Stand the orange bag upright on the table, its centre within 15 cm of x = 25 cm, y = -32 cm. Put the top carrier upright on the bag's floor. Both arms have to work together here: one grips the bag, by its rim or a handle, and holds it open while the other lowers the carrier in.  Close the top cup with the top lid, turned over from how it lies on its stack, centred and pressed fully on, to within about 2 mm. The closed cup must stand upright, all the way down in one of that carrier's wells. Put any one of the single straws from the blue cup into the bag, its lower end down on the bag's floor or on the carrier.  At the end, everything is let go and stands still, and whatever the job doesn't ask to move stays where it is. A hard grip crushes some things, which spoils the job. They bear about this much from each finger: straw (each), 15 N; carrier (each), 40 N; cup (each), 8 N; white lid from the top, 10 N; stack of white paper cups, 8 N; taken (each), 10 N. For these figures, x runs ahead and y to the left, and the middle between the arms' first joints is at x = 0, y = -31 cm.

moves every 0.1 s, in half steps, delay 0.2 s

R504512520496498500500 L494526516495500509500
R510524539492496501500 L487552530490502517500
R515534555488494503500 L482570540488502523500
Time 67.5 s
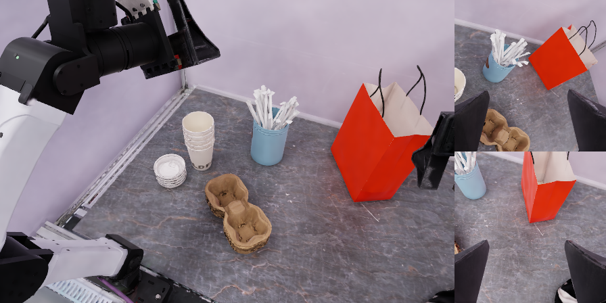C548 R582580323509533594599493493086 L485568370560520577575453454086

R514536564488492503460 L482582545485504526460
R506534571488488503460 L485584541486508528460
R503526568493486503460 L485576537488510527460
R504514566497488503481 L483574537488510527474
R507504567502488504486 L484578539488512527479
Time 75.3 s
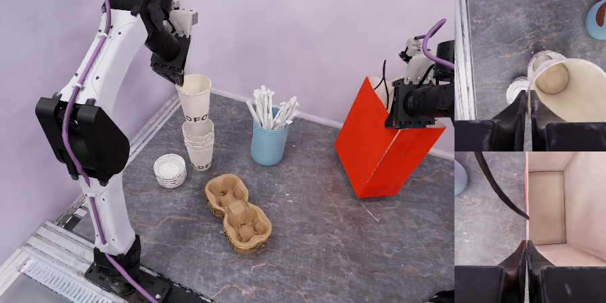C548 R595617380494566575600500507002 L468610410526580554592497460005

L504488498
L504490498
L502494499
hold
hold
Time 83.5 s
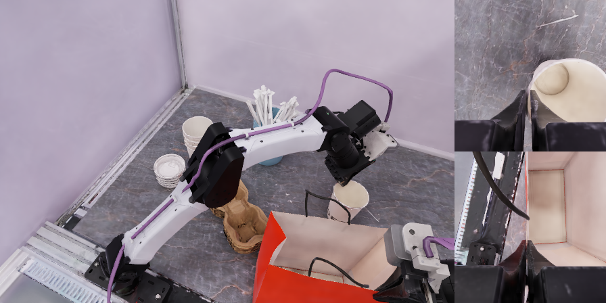C548 R556621288424564515517497598002 L578658368559580510521497402005

L497496499
L496496500
L496496502
L497496503
L495496504
R500500500501500497526 L497496503501498502519
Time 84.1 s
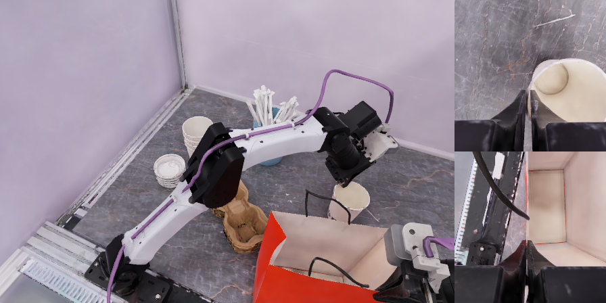C548 R556621288424564515517497598002 L578658368559580509520496402005

R500500500501500497526 L497496503501498502519
R500500500501500497523 L498496505502498499516
L503492507
L506492508
L506492508
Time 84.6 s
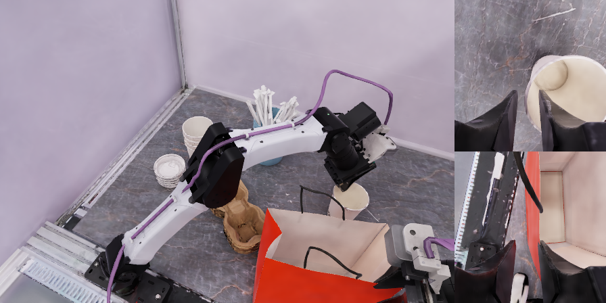C548 R556621288425564516517496598027 L577659367557582508520496402024

L506492508
R510478504499514498500 L499462509
R518454507499528498500 L492432508
R525444513503536503500 L463432509506494498500
R529442516503538507500 L435438510508490499500
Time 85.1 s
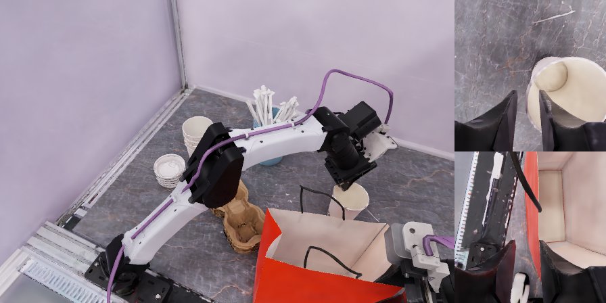C548 R556621288425564517520497598027 L577657367558581509520496402024

R529456516502538510500 L405468512508486503500
R518468512499526509500 L431484521507488501500
R513470514502522514500 L441490534509486496490
R514472522505522517500 L441500534511486495490
R518466532509526522500 L418512528509484501492
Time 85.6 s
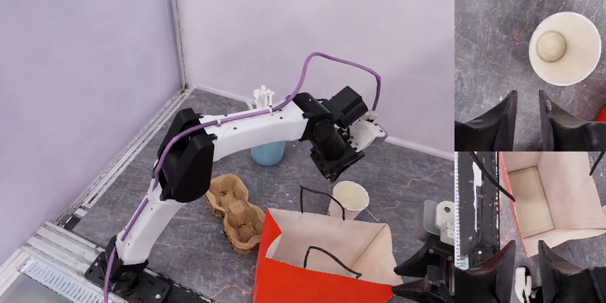C548 R562613291430562535540494591027 L565646366559580513524499403023

R509468527510518519500 L440500528508488499500
R509468531513516521500 L444486532513488495500
R510468535514518522500 L441488534513486495500
R515466541515522526500 L418504526511486500500
R510472533513516521500 L437504527509488501500
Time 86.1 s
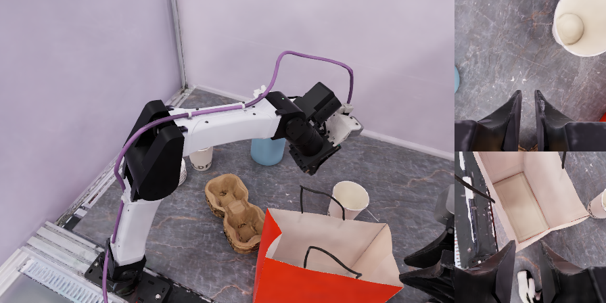C548 R566611295432557546554496584027 L552644368559578520531502405015

R510472539515514524500 L439500530510488498500
R511468545517514525500 L435504530510488498500
R515466557519518529500 L416514527512488502500
R511468547518514523500 L435512526510490502500
R509464557521510524500 L437508527511490500500
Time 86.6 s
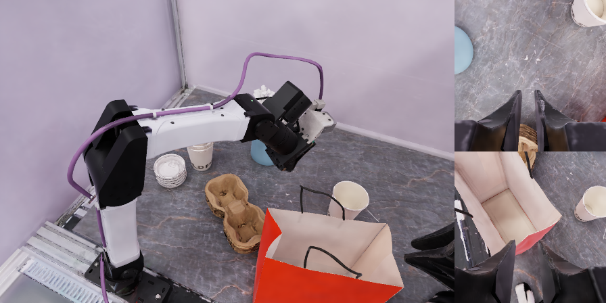C548 R570608302433547558565499576027 L538643370558577527538504407015

R511460567525508524500 L436512527511490500500
R515458581527510528500 L413524526510488502500
R513462566523506523500 L432520524508490503500
R512458573527502523540 L437516527510490502500
R508452581531498522540 L437520525510490502500
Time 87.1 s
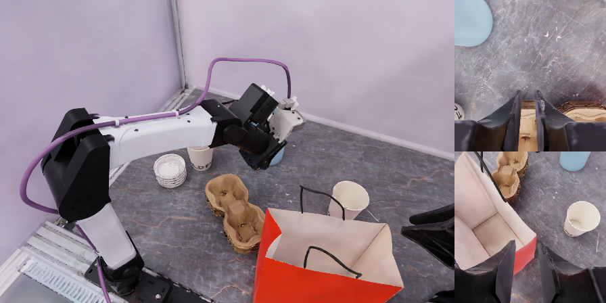C548 R572606312434533567572502570027 L522643372557574535545508411015

R509456594534498525540 L417532524509488505500
R508458575529498518521 L433528522507490506500
R504454576531496517516 L437524525508490503500
R504448581534496518506 L437528525510492502500
R503446590539494520500 L416540523508488503500
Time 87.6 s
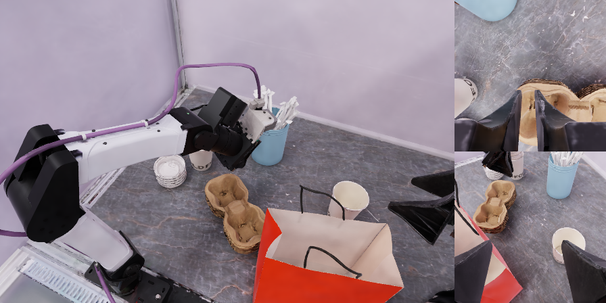C548 R575603326433515572574505567082 L508644374555572543551512415015

R504454570532496515500 L436532518505492502500
R503450568534498514500 L442528518507494501500
R498444568537498515500 L444530517506496499500
R498444581540500518500 L426544516504494500500
R502460566530502515500 L443536513
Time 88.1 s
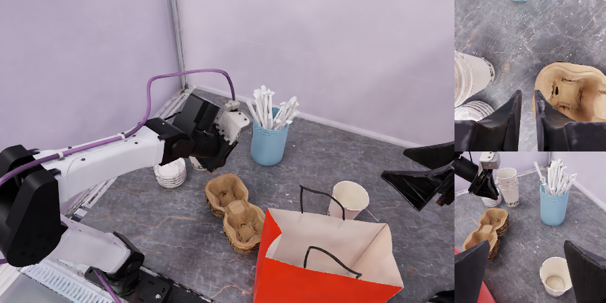C548 R575599340430498572572506570085 L495647377551569551558516420015

R500458565531506517500 L448532516504498500500
R494446563536508519500 L446532516504500500500
R489444572539506520500 L432540514504496500500
R497452564532508519500 L444536511
R497442554533510516500 L458530509503502501500
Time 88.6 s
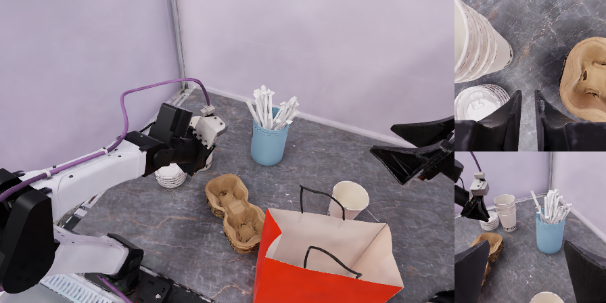C548 R573597353429482568569504573085 L480651379547567558564519426015

R490432539534510514500 L467526510502504499500
R484434535534510514500 L467528510502502499500
R486448534528510514500 L470528506
R494458531523510514500 L479524507500504500500
R498458527520510511500 L484522504
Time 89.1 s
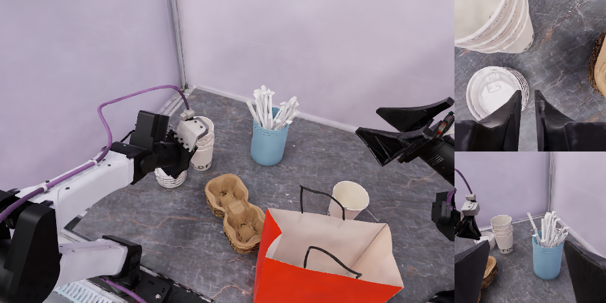C548 R569594362431469565568502574085 L470655380545564562568521430015

R499458524520510511500 L486524504498504501500
R499460522517510510500 L488524503
R499464522517510510500 L486524502497502499500
R499466524515510511500 L486524504
R504468520515510509500 L490522502
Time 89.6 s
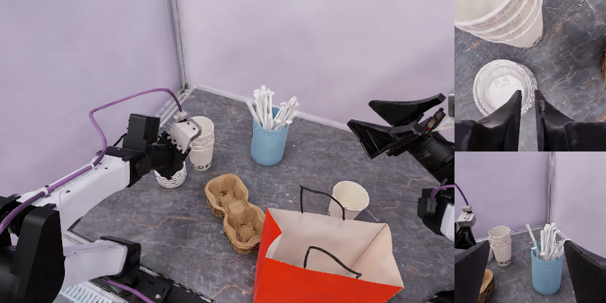C548 R566592365433462563568501573085 L466656381544563564569522431015

R509470516514510507500 L498520501
R512470512511508506500 L502518499496504500500
R511470511510508504500 L504520498496504500500
R511472511510508504500 L502520499494504501500
R511474511509508505500 L502520499494504501500
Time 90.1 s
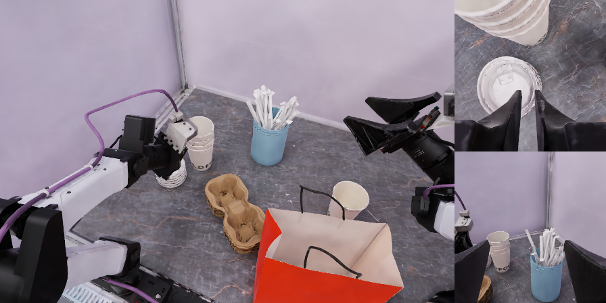C548 R565592367434459563569501573085 L464656381544562565569523431015

R510480509508508503500 L502520499494504501500
R507488506505506502500 L502516499
R503494503 L500510500
L500504500
hold
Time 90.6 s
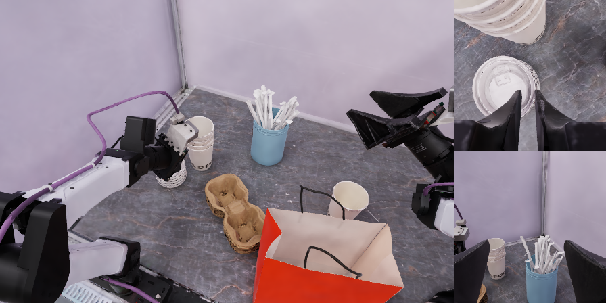C548 R566588368437456564571500570085 L465658381545564563568521430015

hold
hold
hold
L503516503
L508532508
L508540508
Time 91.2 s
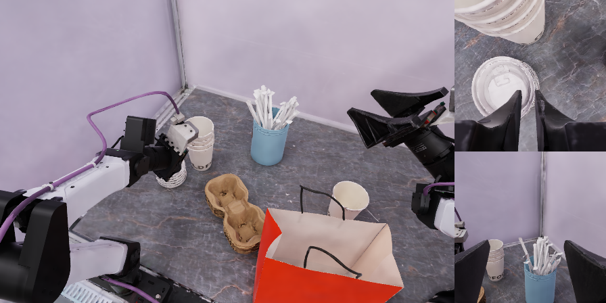C548 R566588368437455564572500570085 L465658381545564562568521429015

L508534508
L505520511
L505514511506498499500
L504508509506498499500
L505502507
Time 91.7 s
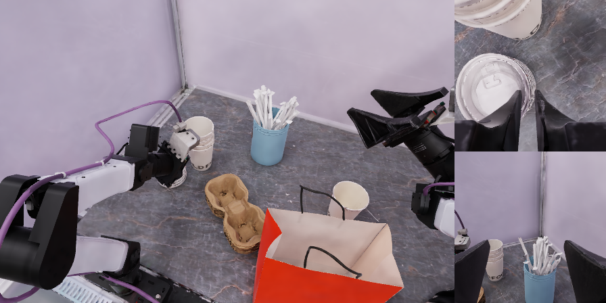C548 R566588368437455564572499570085 L465666381545565561568520429015

L504496505
L503496503
L503498501500498500491
L503498501500498500491
L501498502500498500494
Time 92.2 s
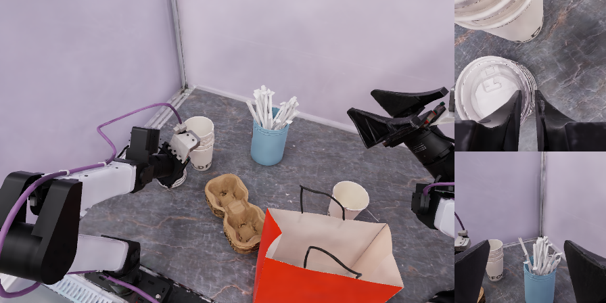C548 R566588368437455564572499570085 L465667382545564562568521429013

hold
hold
hold
L498490501
L498482501
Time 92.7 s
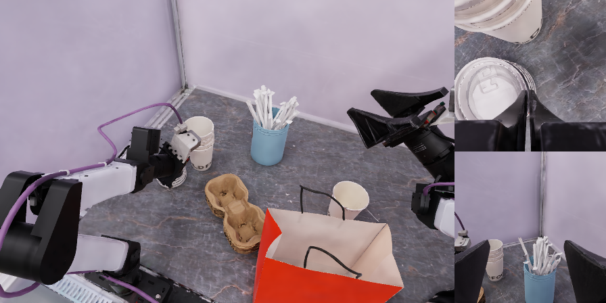C548 R566588368437455564572499570085 L465667382545564562568521429003

L497470499
L495458498
L486424493
L476398489
L479416485
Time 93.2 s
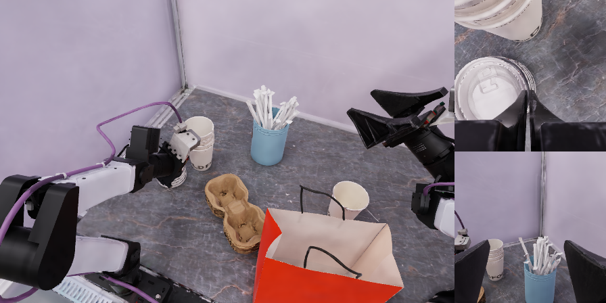C548 R566588368437455564571499570085 L465665381545564562568521430002

L485450485
L498494479492506501500
L500508480489508500500
L502500488494506501500
L503496492496506500500
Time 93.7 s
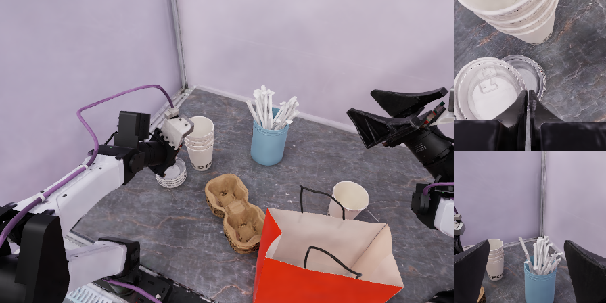C548 R566588368437455564571499570085 L462653381543562565570523432002

L503494497
L503490503
L502490504
L502494504
hold
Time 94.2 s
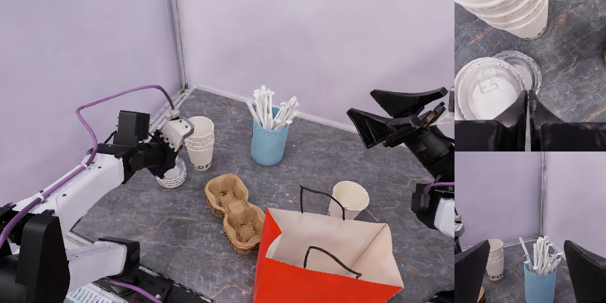C548 R566588368437456564571499570085 L462654380545564562568521430002

hold
hold
L515474474491500489500
L531450445479500476500
L546428420469500468500
L556420402461500460500
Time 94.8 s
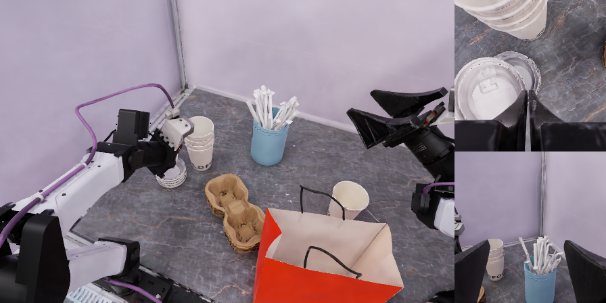C548 R566588368437456564571499570085 L463652379546565561568519429002

L562430391454500459500
L562442385447500457500
L567446396443500457500
L570442409444500456500
L576438429444500456500
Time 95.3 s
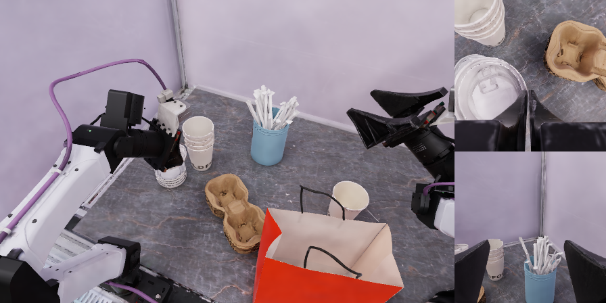C548 R566588368437456564571499570085 L472635366560562551569493428002

L581438444445500458500
L586436461445498458500
L589432473447498457500
L592430487449498457500
L595424499451498456500
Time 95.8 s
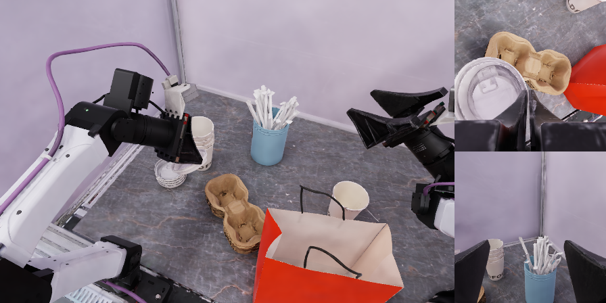C548 R566588368437456564571499570085 L486623357575557534562458434002

L599418514455498456500
L603414523457498455500
L607410531459498454500
L608408534460498452500
L608406539460500452500
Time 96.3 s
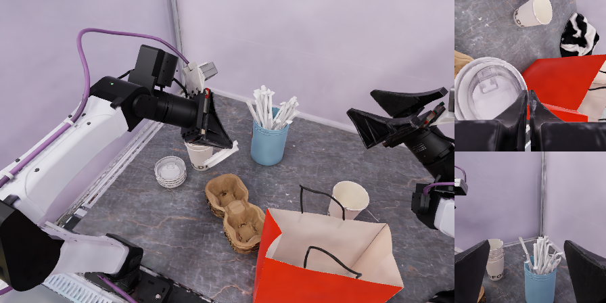C548 R566588368437456564571499570085 L503612359587546520550428451002

L609404541462500451500
L607398542462500451500
L609396541464500450500
L606394540464500450500
L606392540464500450500
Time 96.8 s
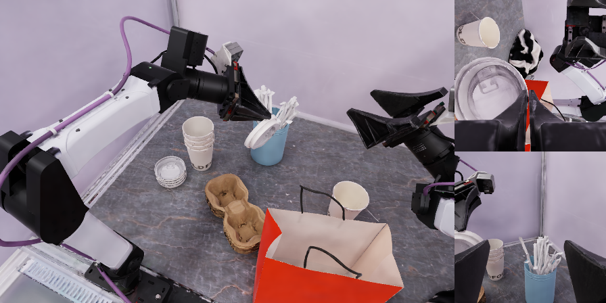C548 R566588368437456564571499570085 L522600367595528512530408473002

L604392541462500451500
L602392541462498451500
L600390542462498451500
L599390543462496451500
L566414533473494462500
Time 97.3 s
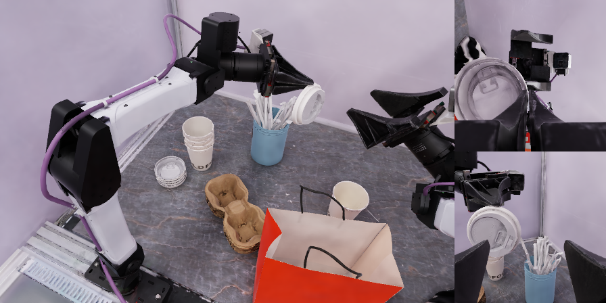C548 R566588368437456564571499570085 L541587375599508508509400495002

L535438520485492474500
L508460509493492483500
L502464504499492487500
L502470504502492490500
L502476504502492490500
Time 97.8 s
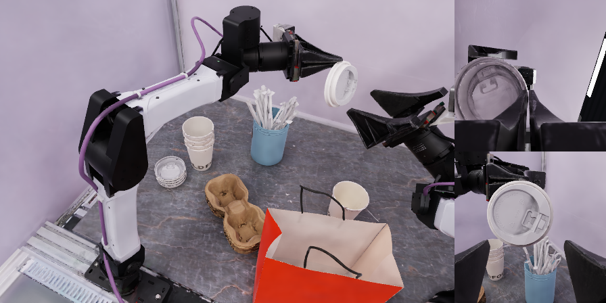C548 R566588368437456564571499570085 L554577379600493506492401513002

L502480504503494492500
L501484502502496495500
L501492497
L500496496
L500498496
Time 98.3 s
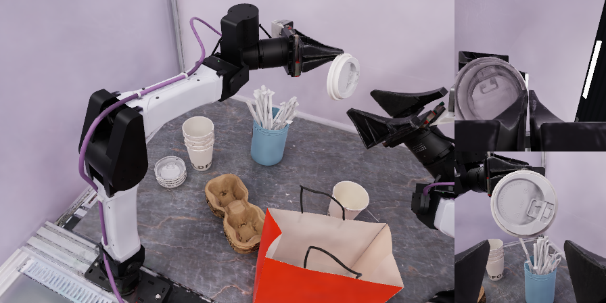C548 R566588368437456564571499570085 L554575380599488510487402512002

L498498496
L498498496
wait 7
R486486513494498496500
R472472525490494491500
R465462530489494489500
R464460528489494489500
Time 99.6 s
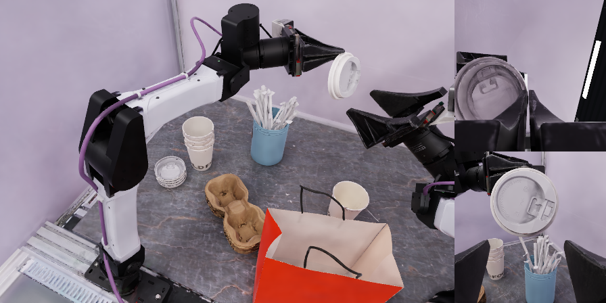C548 R565588369437457564571500570085 L554574380599488510487402512002

R473478524490498491500
R481488521491500493500
R484488518494500496500
R486484517
R491486515
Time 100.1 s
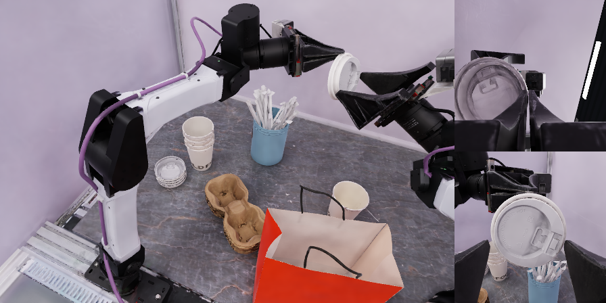C548 R559582374433463564569500573085 L554575380599489510487402512002

R497492512
R498498510
R499500509
R502498510
R502498510
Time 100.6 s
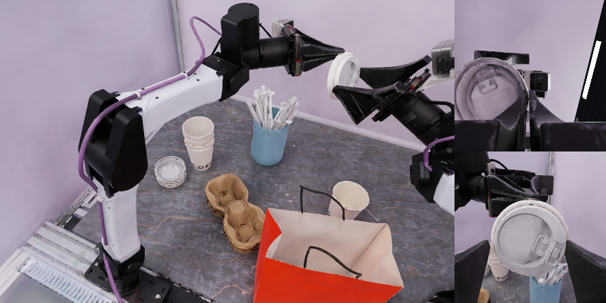C548 R558580374432464564568500573085 L554574380599488510487402512002

R501498508500502500489
R501500508500502500489
R502502506500502500492
hold
hold
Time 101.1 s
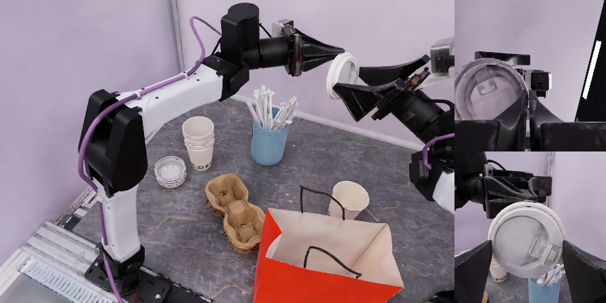C548 R558580375432464564569500573077 L554574380599488510487402512002

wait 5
L500502500500500500512
L500502500500500500512
L500502500500500500510
hold
hold
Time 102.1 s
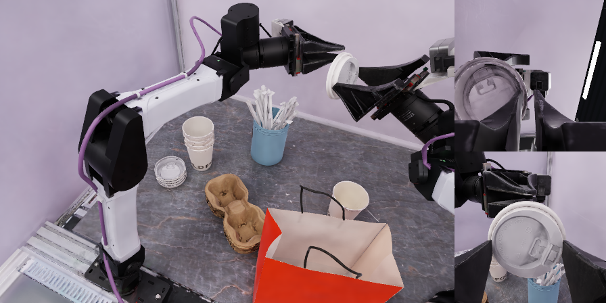C548 R558580376432464564569500572077 L554574380599488510487402512013

hold
R516500482 L483508516
R532500467497502499500 L466514532501498502500
R537518460487506495500 L448538526503492516500
R538532451478510490500 L435560517505484528500
R534542453470512485500 L430574499506478539500
R525552457465512480500 L434580482507476547500
R521566463461512480500 L442594481507474551508
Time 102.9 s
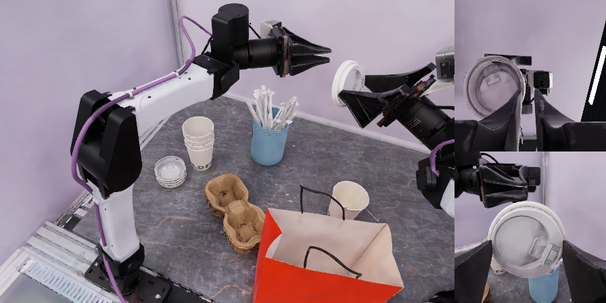C548 R562583373435469569572504570077 L547578383599494514493401509014

R523580468456514479500 L444612491502470556508
R530590472455518480500 L445630497499466559507
R532590473455520480500 L445638499498466562500
R532586469456520479500 L443634494498466562500
R530582468457518481500 L441628490500468561500
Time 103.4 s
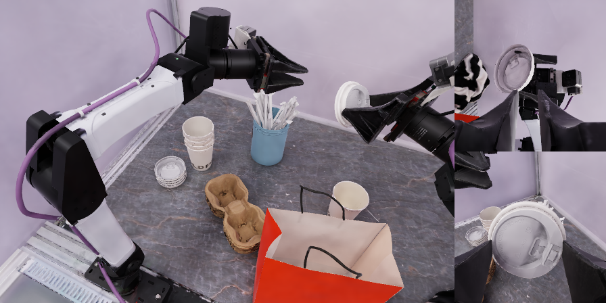C548 R564592367438491578577508563077 L535586377595516528516401501021

R528574464459518480500 L440624486500468561500
R526568463461518480500 L436624488502468562500
R526558463464516481500 L434624489502466562500
R523548462465516480500 L432624488502466562500
R517544463468514481500 L430622488502466562500
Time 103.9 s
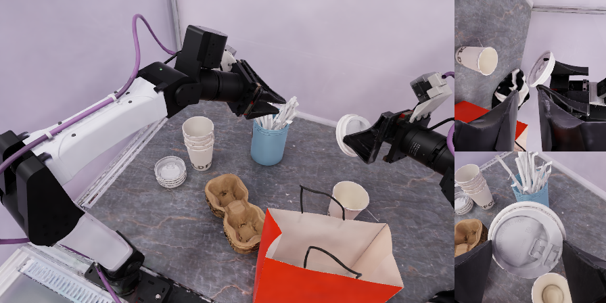C548 R570609363448520583586515549077 L525601372579541545545411502022

R514544461468514481500 L426618490502464562500
R516544461466514482500 L424616491502464562500
R519546462466514482500 L422614490502464562500
R518546466466514482500 L419614489504462561500
R518554466464514483500 L415612488504462561500
